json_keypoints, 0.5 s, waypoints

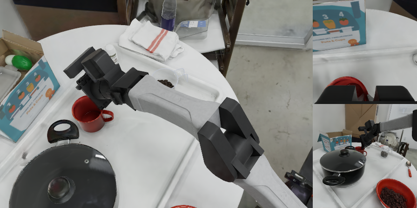R 650 -80 77, 73 -5 -68, -6 -100 0, 4. Camera 268 206 776, 27 -45 -85, -85 -52 0
{"arm": {"points": [561.7, -75.0, 158.0, 650.5, -68.4, 76.8, 649.1, -92.4, 76.9]}}

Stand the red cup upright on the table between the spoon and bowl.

{"arm": {"points": [505.0, -90.1, 211.4, 594.4, -87.0, 130.8, 592.9, -107.0, 130.9]}}
